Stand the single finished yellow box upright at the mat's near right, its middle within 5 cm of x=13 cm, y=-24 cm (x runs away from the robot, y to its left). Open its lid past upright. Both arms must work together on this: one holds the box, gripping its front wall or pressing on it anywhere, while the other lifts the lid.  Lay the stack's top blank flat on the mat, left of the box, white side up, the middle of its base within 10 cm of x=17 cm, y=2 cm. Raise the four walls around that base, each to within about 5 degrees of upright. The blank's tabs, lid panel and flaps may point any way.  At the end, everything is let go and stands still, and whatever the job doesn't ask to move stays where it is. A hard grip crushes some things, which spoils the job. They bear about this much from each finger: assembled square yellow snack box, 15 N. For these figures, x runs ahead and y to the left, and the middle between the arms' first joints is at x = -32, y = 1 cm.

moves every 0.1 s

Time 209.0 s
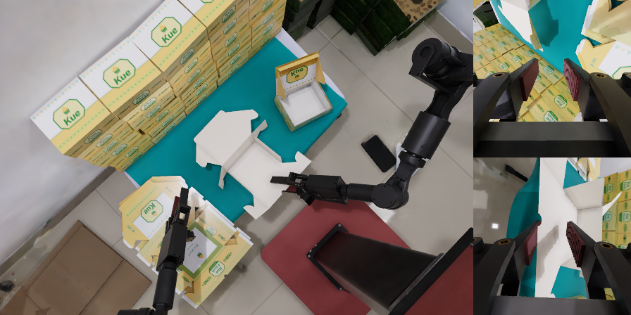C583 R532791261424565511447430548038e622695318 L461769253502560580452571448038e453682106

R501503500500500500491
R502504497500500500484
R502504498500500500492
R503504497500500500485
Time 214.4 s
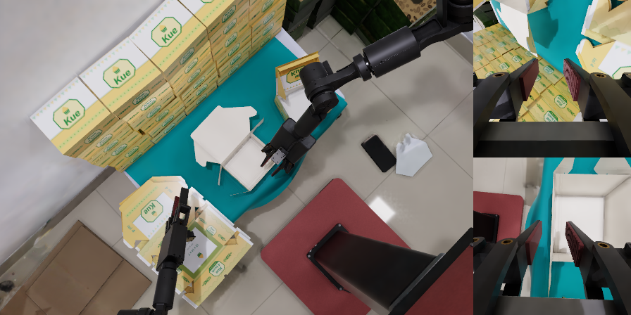C583 R526783272473590467425502567036e612665340 L461769253502560580452571448038e453682106

R504490505e506498507
R506489506e508497508
R506489507
R506489507
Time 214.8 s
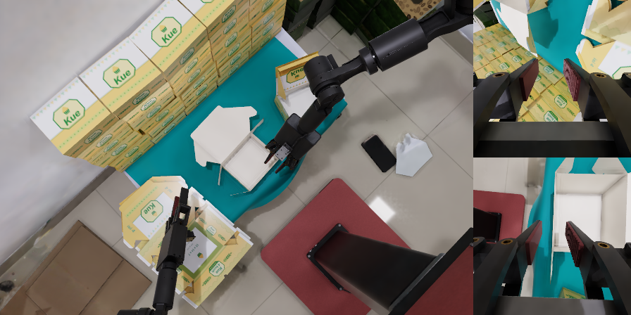C583 R529779274473591467425502566036e615663343 L461769253502560580452571448038e453682106

R506488508
R506488508
R504491506
R502496503
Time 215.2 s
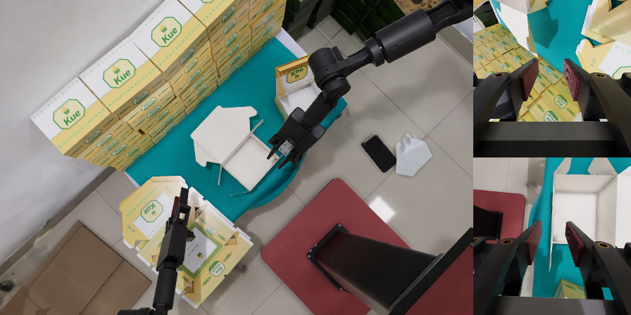C583 R530775277473591467425502566036e617660346 L461769253502560580452571448038e453682106

hold
hold
hold
Le496495501
Le496496501
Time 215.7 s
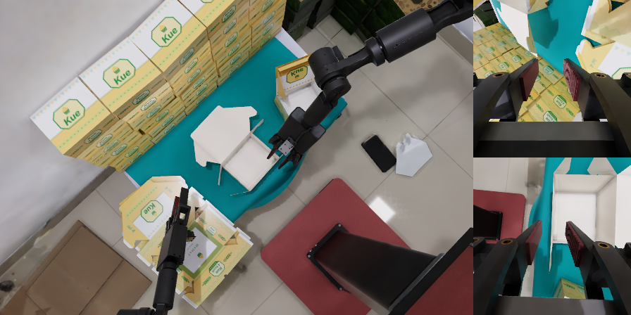C583 R530775277473590467425502566036e617660346 L461769253502560580453571448038e452681106

hold
hold
hold
hold
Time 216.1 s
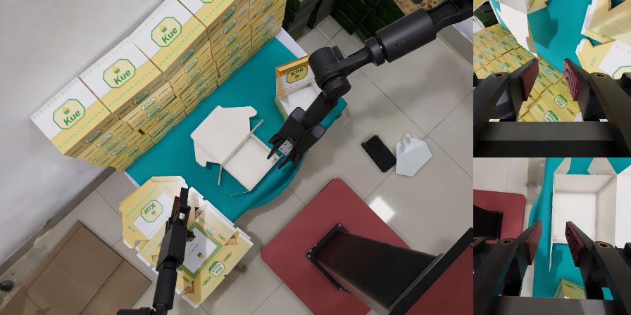C583 R530775277473590467425502566036e617660346 L461769253502560580452571448038e452681106

hold
hold
hold
hold
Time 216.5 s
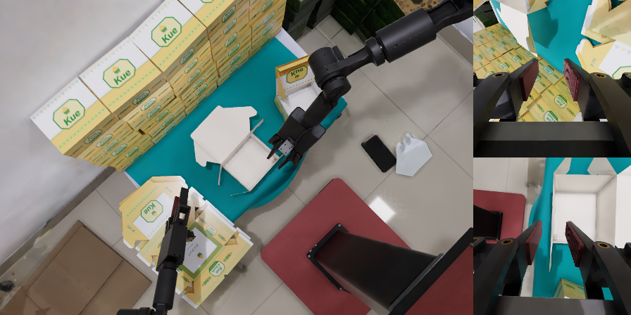C583 R530775277473590467425502566036e617660346 L461769253502560580452571448038e452681106

done
